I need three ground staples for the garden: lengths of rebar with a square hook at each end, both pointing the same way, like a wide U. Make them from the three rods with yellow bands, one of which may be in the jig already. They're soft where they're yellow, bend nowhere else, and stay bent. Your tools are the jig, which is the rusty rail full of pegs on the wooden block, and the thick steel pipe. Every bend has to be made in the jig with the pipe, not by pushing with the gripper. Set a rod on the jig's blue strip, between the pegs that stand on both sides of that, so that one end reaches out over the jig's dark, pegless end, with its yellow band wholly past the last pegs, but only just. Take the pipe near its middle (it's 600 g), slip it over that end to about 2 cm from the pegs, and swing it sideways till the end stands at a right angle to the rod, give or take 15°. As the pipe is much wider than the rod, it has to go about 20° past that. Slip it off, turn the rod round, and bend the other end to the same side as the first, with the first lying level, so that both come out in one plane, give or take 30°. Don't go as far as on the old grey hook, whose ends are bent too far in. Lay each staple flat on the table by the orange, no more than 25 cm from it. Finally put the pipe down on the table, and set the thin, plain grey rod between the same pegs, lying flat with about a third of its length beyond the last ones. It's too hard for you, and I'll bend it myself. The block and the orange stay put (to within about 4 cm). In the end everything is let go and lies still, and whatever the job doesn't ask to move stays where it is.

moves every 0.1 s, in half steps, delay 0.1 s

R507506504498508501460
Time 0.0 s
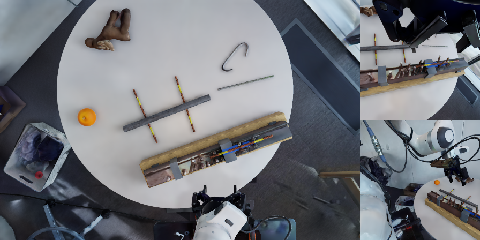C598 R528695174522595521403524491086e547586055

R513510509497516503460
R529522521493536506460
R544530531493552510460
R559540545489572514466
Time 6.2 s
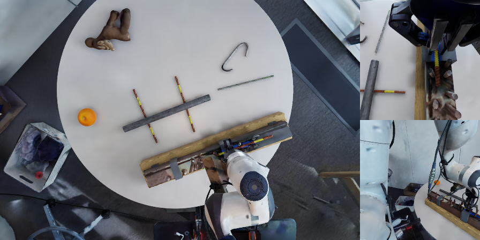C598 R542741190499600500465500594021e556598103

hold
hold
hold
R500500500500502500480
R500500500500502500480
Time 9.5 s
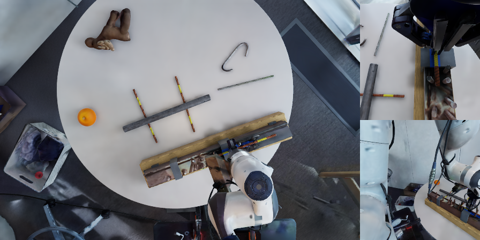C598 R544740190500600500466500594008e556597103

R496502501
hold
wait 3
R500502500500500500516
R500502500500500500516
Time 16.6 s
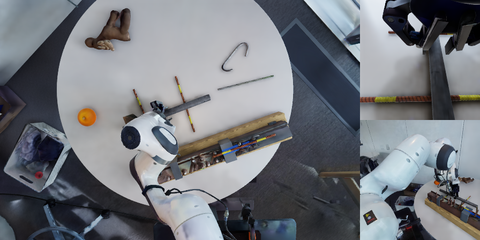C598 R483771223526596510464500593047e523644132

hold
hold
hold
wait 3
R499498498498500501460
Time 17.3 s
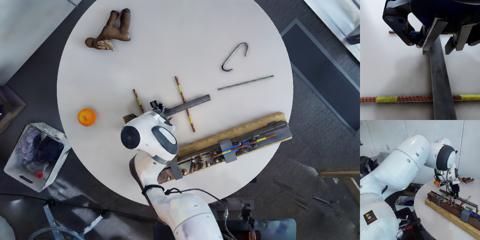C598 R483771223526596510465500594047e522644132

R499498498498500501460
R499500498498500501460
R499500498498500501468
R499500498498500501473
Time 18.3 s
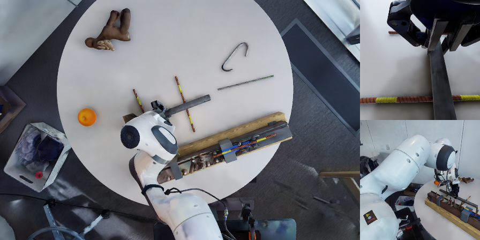C598 R483771223526596510465500594027e522644132

R502476499
R504454499
R527420507
R552386514
R577378519
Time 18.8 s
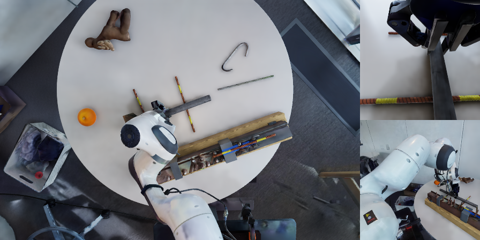C598 R486766225526596509466501594027e525641132

R592384517
R598402507
R576426495
R573434493
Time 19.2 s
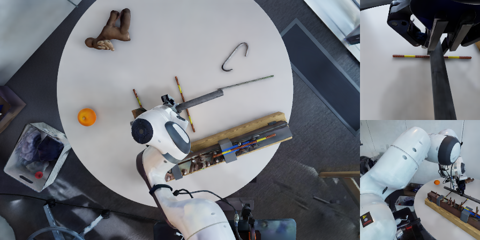C598 R498756229526596508466501594027e530634131

R574434495
R582428501
R569432501
R573428501
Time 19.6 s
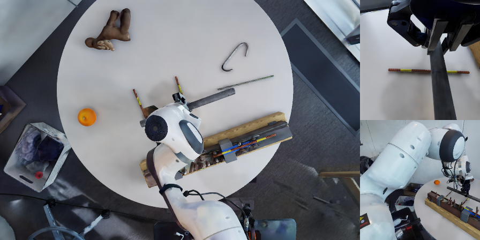C598 R507752231526596507466502594027e534631131

R576428503
R583424505
R570432503
R572432504
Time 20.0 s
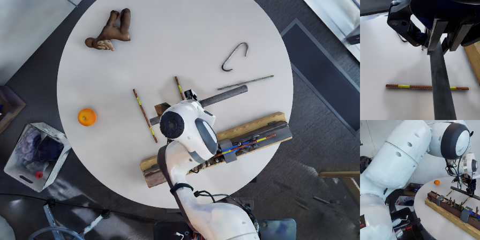C598 R518746234526596507466502594027e539627130

R576430503
R583426505
R570432503
R573432501
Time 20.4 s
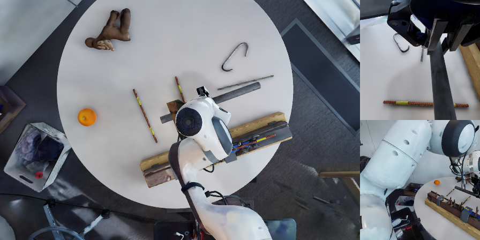C598 R529740237525596507466502594027e544624129

R579434500
R587432499
R572438498
R577440494
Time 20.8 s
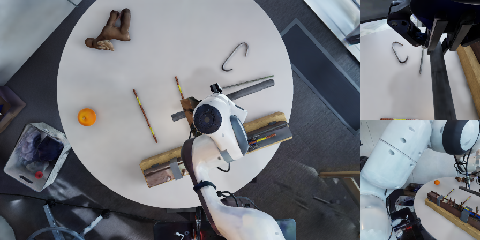C598 R540736239525596507466502594027e548622128

R583444490
R593444489
R576448488
R579452485
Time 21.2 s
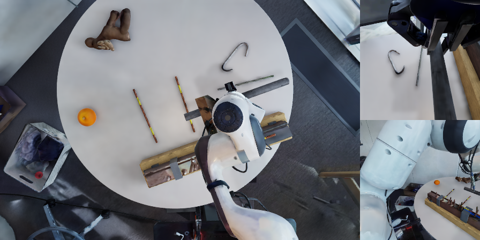C598 R552733239526596506466503594027e552620127

R580458483506498500490
R591460482506498500490
R574462482506496500490
R580462481506496500490
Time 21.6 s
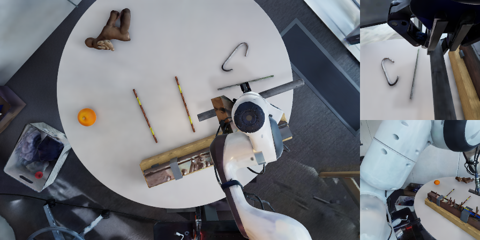C598 R562732238526596506467503594027e556618126

R582464480506496500490
R589464478508496500490
R573464481508496500490
R577464479508496500490
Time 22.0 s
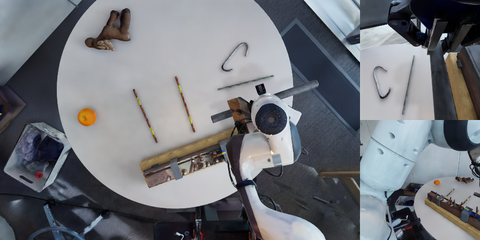C598 R574732237526596506467503594027e560617125

R579464479506496500490
R587464478506496500490
R572464481506496500490
R575464480508496500490
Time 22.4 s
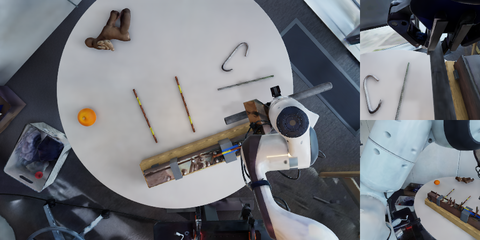C598 R586732235525597505467503594027e564616124

R577464479508496500490
R587464478508496498490
R572464481508496498490
R575464480508496498490
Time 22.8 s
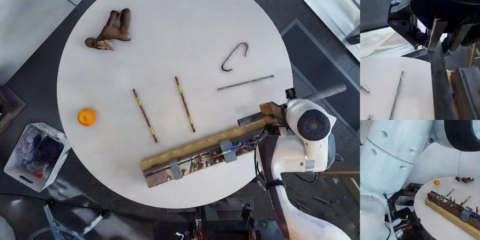C598 R598732233525597506467503594027e568616123

R578466481506496500490
R588466480506496500490
R573466485508496500490
R578466488508496498490
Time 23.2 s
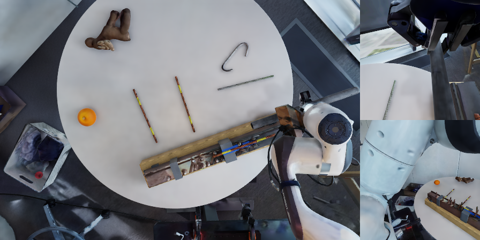C598 R610731231525597505467503594027e572616122

R580466489508496498490
R588468489508496498490
R574468495508496498490
R579468498508496498490
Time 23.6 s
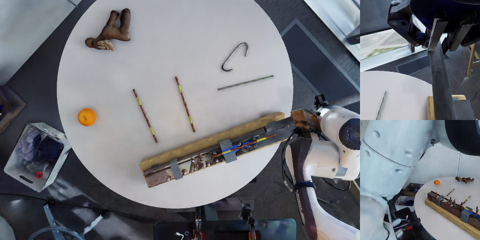C598 R622731227524597505467503594027e576616121

R584470500508496498490
R595472503508496498490
R581474505507496496490
R572496504507496496490
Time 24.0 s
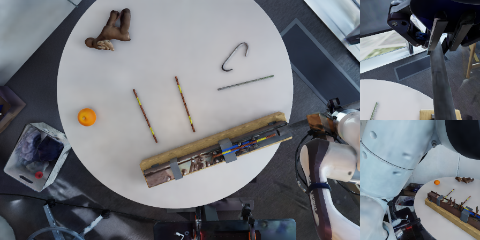C598 R634730225524597505467503594027e580618120

R557512502507496496490
R543514504508496498490
R523516506508496498490
R509510508507496496490
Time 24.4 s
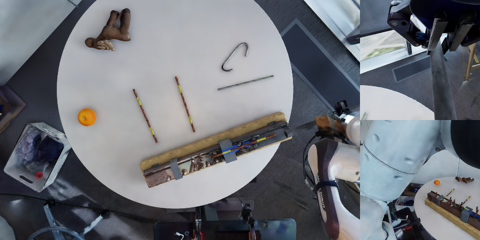C598 R638735223524597505467503594027e582620121

R501504510509496495490
R496500509509498495490
R498492507507498496490
R496490501507498494490
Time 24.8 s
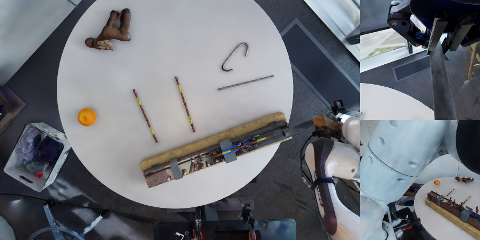C598 R637740224523597506466502594027e583622122

R496488501507500494490
R496488499508500493490
R495488497508500493490
R497488497508500493490
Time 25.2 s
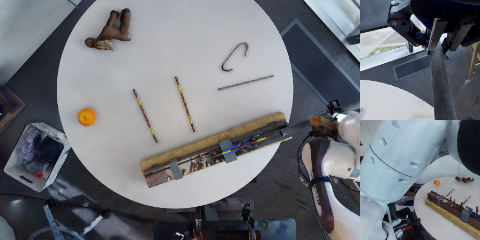C598 R635742224523597506465502594027e583622122

R501484496507500494490
R504478499507502494490
R506474500507502494490
R506474500507502494490
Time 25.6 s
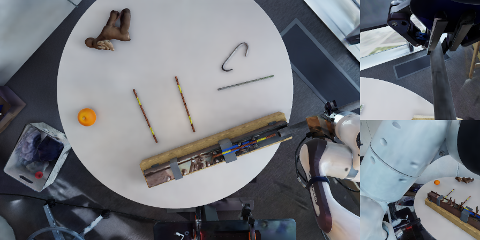C598 R634743224522597506465502594027e582622122

R506474500507502494490
R506474500507502494490
R506474498506500492490
R505478494504500493490
R502482491
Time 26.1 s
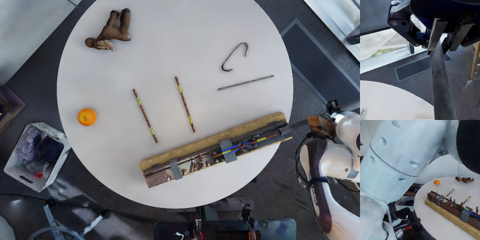C598 R635741225525596509466500594027e582621122

R498488492
R498494494
hold
hold
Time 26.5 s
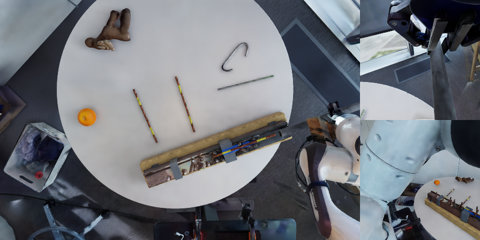C598 R635739223526596509466500594027e581619121

R502504501
R501504504
R501502504
R501502504
R501502504
R501502504
R501502504
R501502504
R494512502
R488520501
R476520495
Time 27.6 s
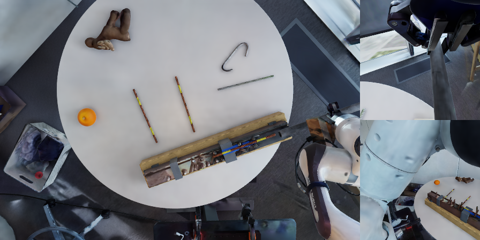C598 R634740223526596509466500594027e581619121

R466516489
R456510484
R450504477
R446496472
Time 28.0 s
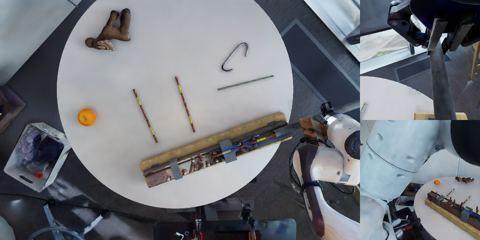C598 R628743223526596510465500594027e578618121

R444490466
R443488471498496501490
R446488478498492501490
R456488498500482500490
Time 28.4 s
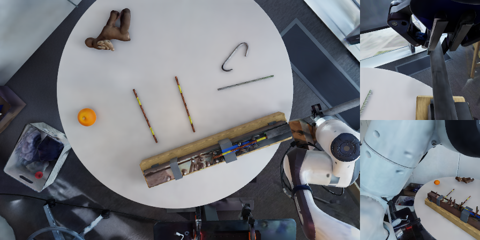C598 R620743221526596510464500593027e576617121

R466488518501474502490
R468490532499468502490
R468494541499462502490
R469494551499460502490
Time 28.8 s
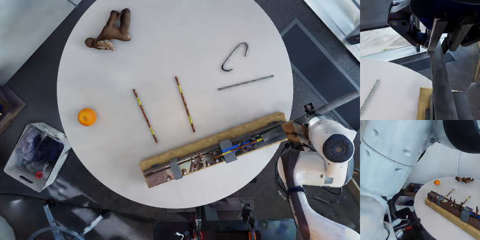C598 R615742224525596513452501588027e575616121

R471496557501460502490
R474502560501460502490
R474506562501460502490
R474508560499458502490
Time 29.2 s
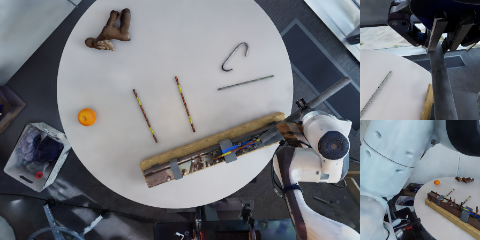C598 R609741231522596517438500579027e575617122

R469508559499456502490
R467506558499454502490
R464504556499454502490
R462502555498454501490
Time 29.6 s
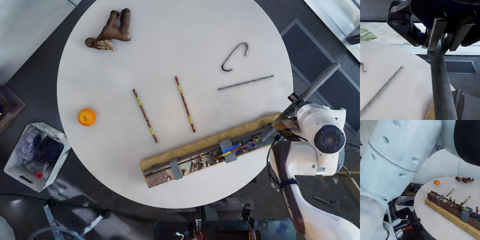C598 R603741238518596521425500566027e576620124

R461502553498456501490
R460502549498456501490
R459502545498456501490
R459502543498456501490
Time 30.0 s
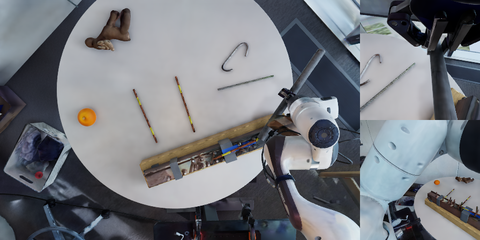C598 R595741244514596524414500550027e576623126

R457502540496456501490
R457504538496456501490
R456502536496456501490
R455502532498456501490
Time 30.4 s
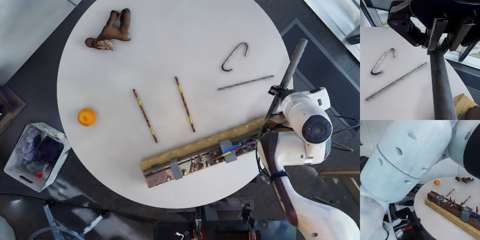C598 R586741249509596527405500531027e576626127

R455500530498456501490
R455500526498456501490
R455500524498456501490
R454500520498456501490
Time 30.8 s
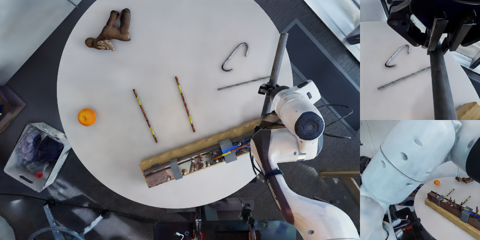C598 R578741251504596528401500515027e576627128

R453500518498456501490
R452500514498456501490
R449500511498456501490
R448500507498456501490
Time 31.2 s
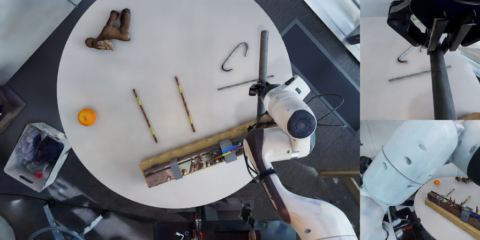C598 R569741252500596528400501497027e576628129

R447498505498454501490
R448498501499454502490
R447498497499454502490
R443496492499452502490
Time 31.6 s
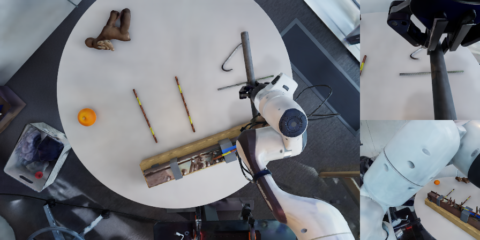C598 R558742252494596526403500475027e576629129

R438494487501450502490
R436492481501448502490
R442492480501450502490
R450492479501456502490
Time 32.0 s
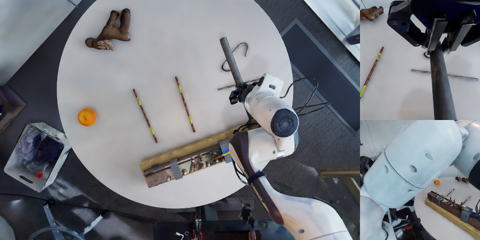C598 R549742249489597524409500458027e577629129

R469490486501468502490
R476490488501472504490
R480490489501474504490
R480490487501474504490
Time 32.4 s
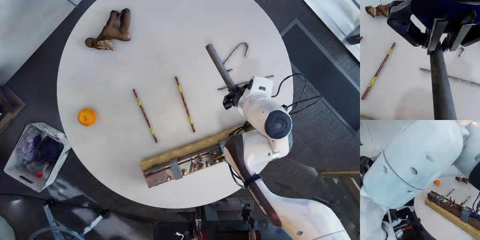C598 R544743246486597522415500447027e577629129

R482490489501476502490
R485490490501476502490
R485488490501478502490
R485488490501478504490
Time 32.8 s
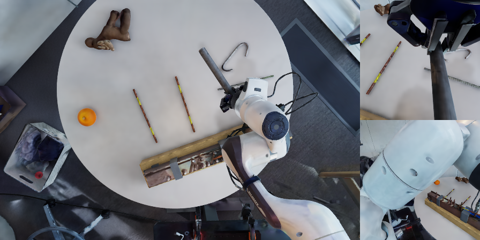C598 R541743245485597521419500441027e578629129

R487488491501480504490
R492488494501484504490
R495488497501486502490
R498488499501488502490
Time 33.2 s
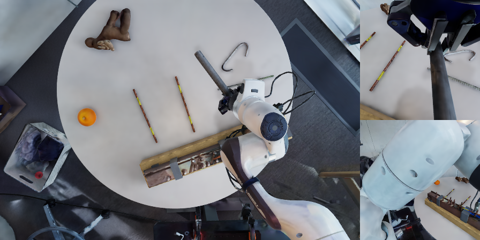C598 R540743244484597520421500438027e578628128

R500488500501490502490
R500488500501490502490
R500486500501490502490
R502488501501492502490
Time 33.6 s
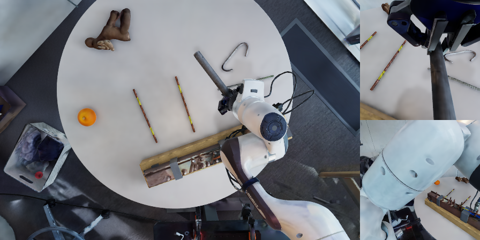C598 R539742244483597520422500437028e578628128

R502492501502494501490
R505496503
R505500503
R505500503
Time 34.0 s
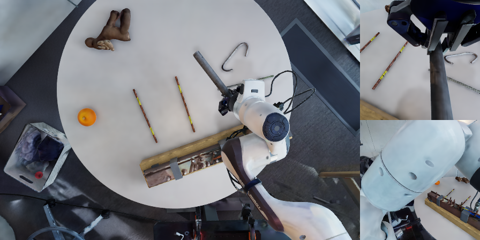C598 R539741243482596520424500435028e579628128

R505502503
R505502503
R503502503
hold
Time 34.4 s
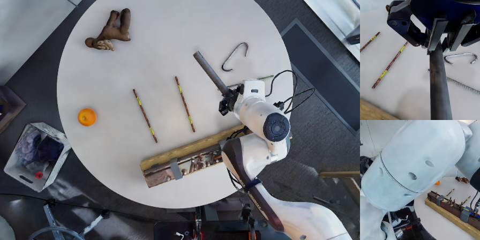C598 R540741244482596520425500434028e579628128

hold
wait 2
R501502512501508502490
R503504524503514503490
R502504537503520503490
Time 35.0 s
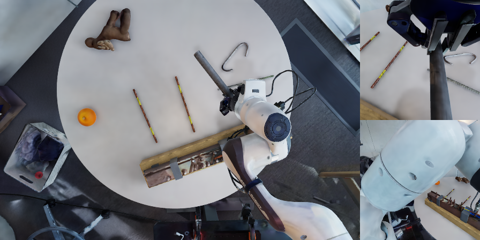C598 R541741244482596521424501435028e579629128

R500502548501526504490
R495500560499530504490
R491500569499532504490
R490502574499534504490
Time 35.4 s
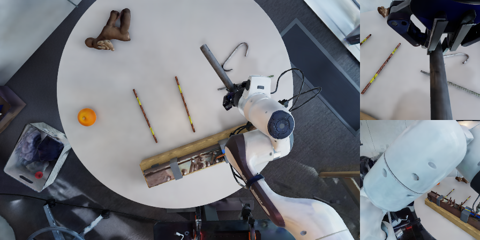C598 R544741252484595526419502442028e578632130

R493502575497536505490
R501502573495540504490
R511500572493544504490
R519498572493548504490
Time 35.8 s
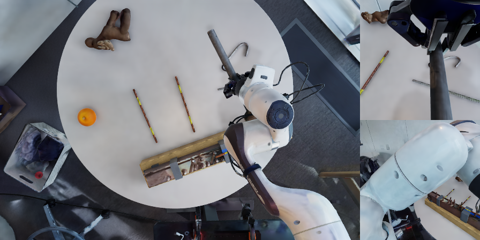C598 R547741261488595528411503454028e574638134

R523498570493550504490
R517506551495554506490
R510516533495558506490
R500528506495562506490
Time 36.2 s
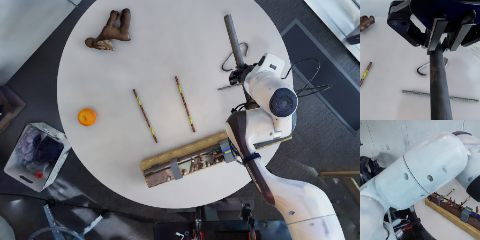C598 R553742268494595530403502475028e570642137

R495534489495564506490
R492534479497566505490
R493534471499566504490
R498532463499568502490
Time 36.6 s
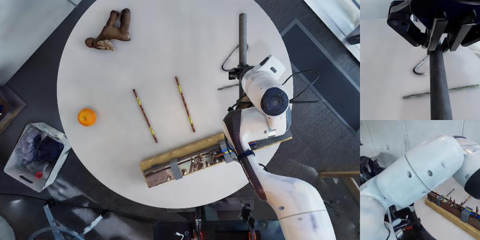C598 R554747267500595530400500499028e567643138

R502528456498568501490
R504520451498568501490
R506512448498568501490
R506504444498568501490
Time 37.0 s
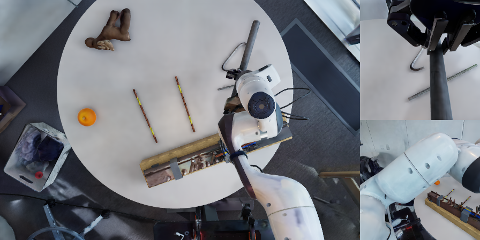C598 R556754262510595528405500532028e561642138

R508500441498568501490
R509494437498568501490
R508492435499568502490
R509490431499568502490
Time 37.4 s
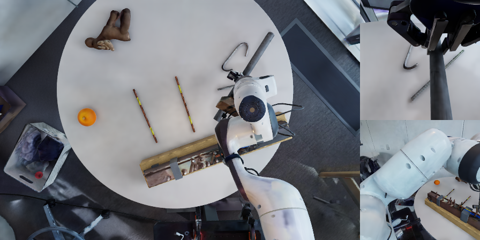C598 R558755257517595525418500557028e557639137

R508490429497568503490
R510494426496570501490
R509496424496570501490
R507500425496570499490
